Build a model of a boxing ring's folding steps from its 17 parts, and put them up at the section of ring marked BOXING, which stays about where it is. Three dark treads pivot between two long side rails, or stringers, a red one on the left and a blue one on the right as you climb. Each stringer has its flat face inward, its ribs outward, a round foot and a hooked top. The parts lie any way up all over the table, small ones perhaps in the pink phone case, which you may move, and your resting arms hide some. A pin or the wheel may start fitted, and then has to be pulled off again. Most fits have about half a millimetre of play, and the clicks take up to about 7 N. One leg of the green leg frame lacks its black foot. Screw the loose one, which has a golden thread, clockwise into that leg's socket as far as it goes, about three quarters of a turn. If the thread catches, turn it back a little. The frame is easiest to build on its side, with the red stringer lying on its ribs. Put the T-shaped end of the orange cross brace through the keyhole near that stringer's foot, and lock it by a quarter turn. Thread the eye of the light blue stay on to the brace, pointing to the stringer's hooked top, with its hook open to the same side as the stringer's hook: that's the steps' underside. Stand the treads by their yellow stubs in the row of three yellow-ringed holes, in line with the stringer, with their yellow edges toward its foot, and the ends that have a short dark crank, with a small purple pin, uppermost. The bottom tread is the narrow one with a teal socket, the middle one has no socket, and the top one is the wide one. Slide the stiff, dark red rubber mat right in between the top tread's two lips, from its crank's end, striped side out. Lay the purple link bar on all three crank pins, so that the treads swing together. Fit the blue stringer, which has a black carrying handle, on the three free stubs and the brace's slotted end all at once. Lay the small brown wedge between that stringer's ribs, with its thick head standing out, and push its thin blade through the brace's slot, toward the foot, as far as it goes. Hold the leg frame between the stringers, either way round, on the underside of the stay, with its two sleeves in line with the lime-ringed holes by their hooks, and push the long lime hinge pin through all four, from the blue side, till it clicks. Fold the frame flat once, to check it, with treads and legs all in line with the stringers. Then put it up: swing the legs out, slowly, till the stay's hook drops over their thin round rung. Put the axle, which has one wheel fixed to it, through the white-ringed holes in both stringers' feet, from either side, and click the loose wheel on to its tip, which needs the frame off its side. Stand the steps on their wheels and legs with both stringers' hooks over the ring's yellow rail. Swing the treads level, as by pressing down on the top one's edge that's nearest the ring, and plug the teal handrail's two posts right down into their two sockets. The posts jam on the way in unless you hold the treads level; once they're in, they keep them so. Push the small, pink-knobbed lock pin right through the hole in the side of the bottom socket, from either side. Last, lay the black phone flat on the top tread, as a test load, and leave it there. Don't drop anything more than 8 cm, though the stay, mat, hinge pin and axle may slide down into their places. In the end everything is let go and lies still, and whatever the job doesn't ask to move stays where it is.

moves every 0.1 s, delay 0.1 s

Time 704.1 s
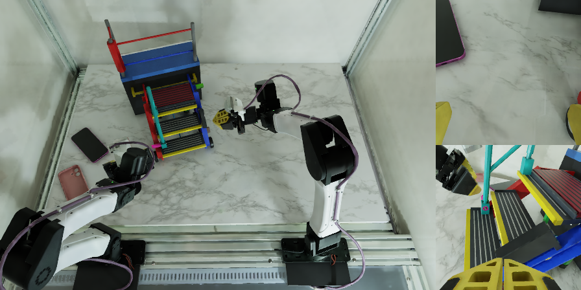C560 R496700386403522497493481598000 L424718366470560574592496540091

L457505513462492484500
L456505512463491482500
L454505516469491480500
L452504521474490481500
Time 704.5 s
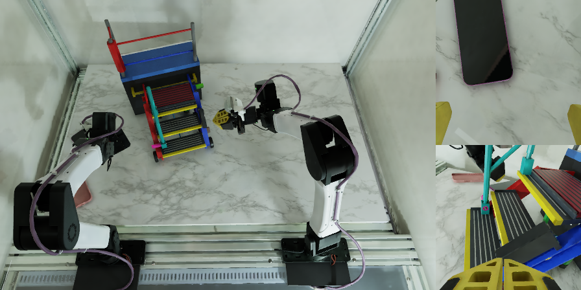C560 R496700386403522497493481598000 L406717372465581548582501558091

L454504528485491484500
L456502535493492488500
L478502525497497490500
L495500516499502492500
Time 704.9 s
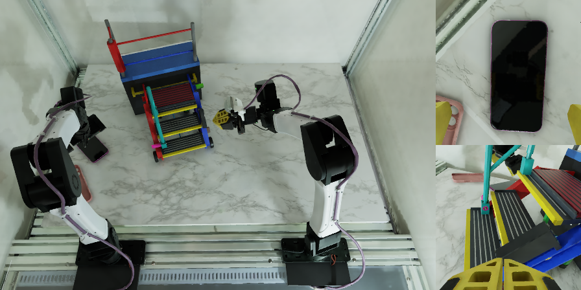C560 R496700386403522497493481598000 L383718383467591526569504573091

L508500507499505492500
L510500506499505493500
L510499508500505493500
L509498508500504493500
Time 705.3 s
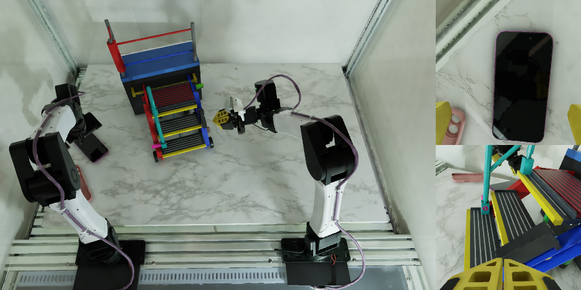C560 R496700386403522497493481598000 L381718383468592524568504573091

L508499508501504494500
L506501504500503496500
L504503501499502497500
L502502501
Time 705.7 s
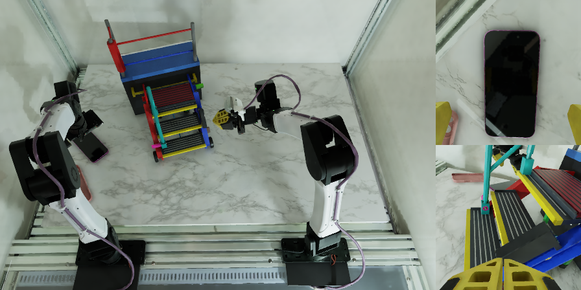C560 R496700386403522497493481598000 L383717385473593525570501571091

hold
hold
L499498500
hold
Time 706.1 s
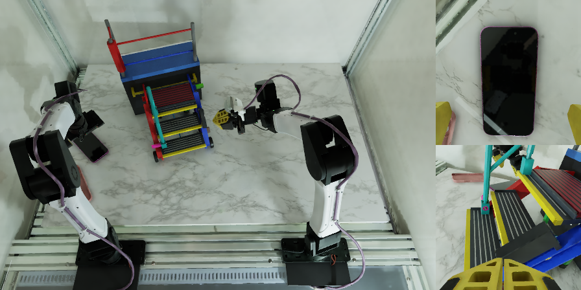C560 R496700386403522497493481598000 L384718386475594525571500570091

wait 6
L493507512505500502500
L487514523509500503500
L485516526509500504500
L486526518505500502500
L490530509501500501500
L492531503499500500500
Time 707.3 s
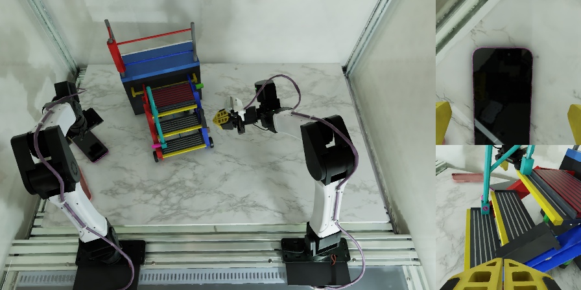C560 R496700386403522497493481598000 L380722391473592530571498571091

L495527500
L496525500
L496523501
L496521502
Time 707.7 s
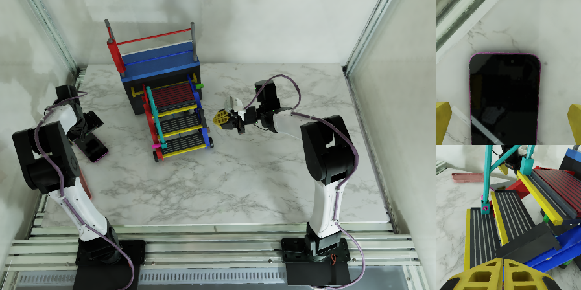C560 R496700386403522497493481598000 L379727392473592528570499571091

L498521499499500500500
L499521497498500499500
L499521495
L499522495497500499500
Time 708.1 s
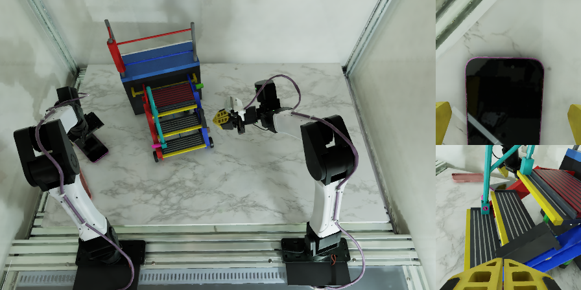C560 R496700386403522497493481598000 L378730392473592528570499571091

L499520495
L500518495
L500514496
L500513497
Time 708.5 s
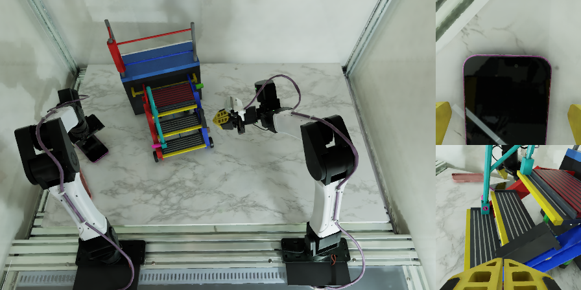C560 R496700386403522497493481598000 L378732392473593526570500571091

L500513496
L500513496
L500513496
L500511497
L499507499
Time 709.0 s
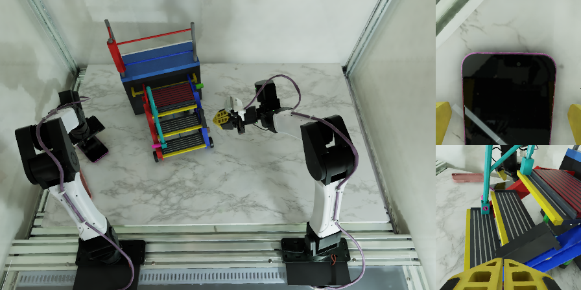C560 R496700386403522497493481598000 L378734391473593525570501571091

L499502500
hold
hold
hold
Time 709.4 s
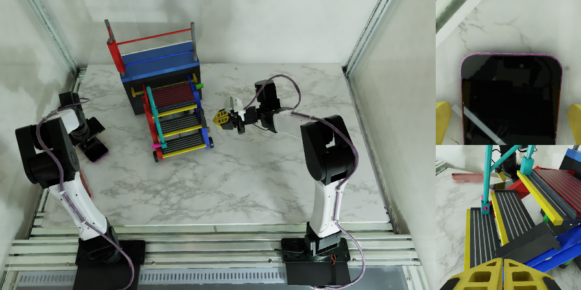C560 R496700386403522497493481598000 L378735391473593526570501571091

L501500499500500499460
L501500499500500499460
L501500499499500499460
L501500499499500500460
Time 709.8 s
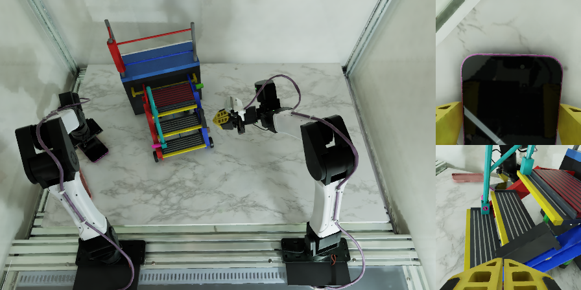C560 R496700386403522497493481598000 L378735391474593526570500571071

L501500499499500500460
L500500499499500500460
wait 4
L501492497
L501483496
R506499505500502500500 L505471492
R511497509499505500500 L509458487
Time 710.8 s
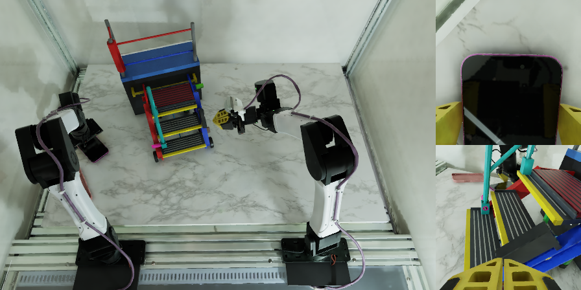C560 R496700386403522497493481598000 L378735391474593525570500571071

R515495513499506500500 L523451481502504505490
R519494516498508500500 L535446479505508509490
R519492517498509500500 L547451476506513514490
R518490517498509500500 L552461473505515516490
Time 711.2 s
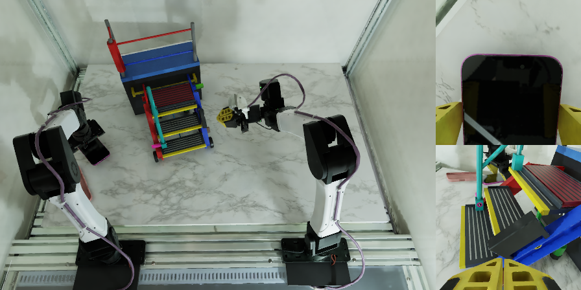C560 R500700389403522501497483599000 L386726384474593525574503567071

R518488517499509500500 L549468471505517517490
R518486517500509500500 L545470471506519517490
R518484518501509500500 L542468473508522516490
R518482518501509500500 L542468475510525514490
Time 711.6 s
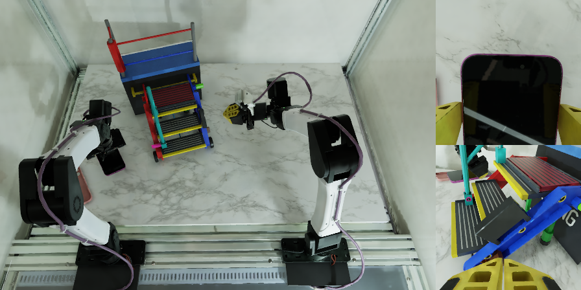C560 R505701394403523507505488599000 L406720373470590533587511548071

R513482514502507500500 L541470476510527513490
R508481510503505500500 L541473476509528512490
R504481507504503500500 L536477480507527511490
R502481505504502500500 L531479483507525510490
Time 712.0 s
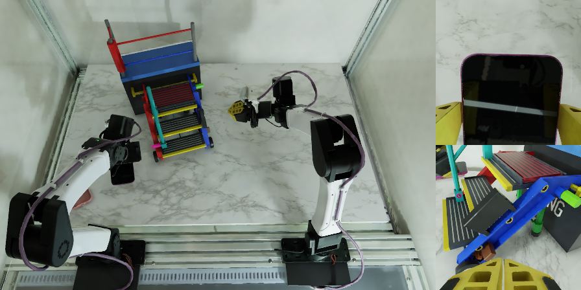C560 R509701396404524512510490599000 L423714364476585547597517519071

R502482505504502501500 L515484491506516508490
R502483504503502500500 L504487496506508506490
R502485503503502500500 L497488501506502504490
R502488503 L496488503506500503490
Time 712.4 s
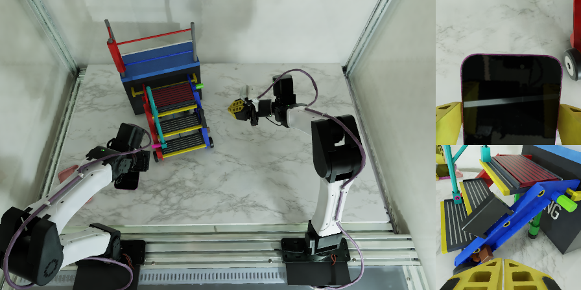C560 R509698397404524513510488599000 L430712360481584551598521500071

R502495501 L496487503507499502490
L496487504507499502490
R501504500 L496489504506499502490
R500504499 L498493504504499501490
